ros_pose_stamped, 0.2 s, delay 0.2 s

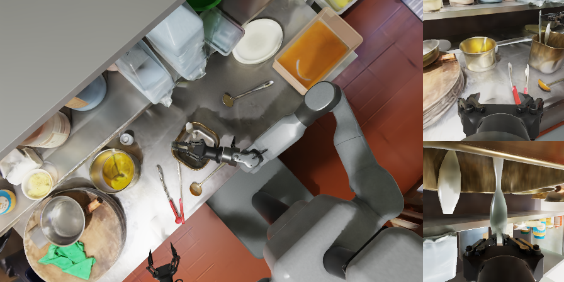R 554 131 247, 81 58 -1, -58 81 -1, 14. L 291 454 170, 75 -31 -58, -38 -93 0, 89. Camera 410 66 1319, 5 -5 -100, -67 -74 0
right_pose: {position: {x: 0.5541, y: 0.1308, z: 0.2465}, orientation: {x: -0.219, y: 0.676, z: 0.211, w: 0.671}}
right_gripper: {position: 0.0136}
left_pose: {position: {x: 0.2909, y: 0.4541, z: 0.1697}, orientation: {x: 0.873, y: -0.170, z: 0.449, w: 0.089}}
left_gripper: {position: 0.0894}

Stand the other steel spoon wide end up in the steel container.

right_pose: {position: {x: 0.5555, y: 0.1334, z: 0.2151}, orientation: {x: -0.220, y: 0.679, z: 0.211, w: 0.668}}
right_gripper: {position: 0.0000}
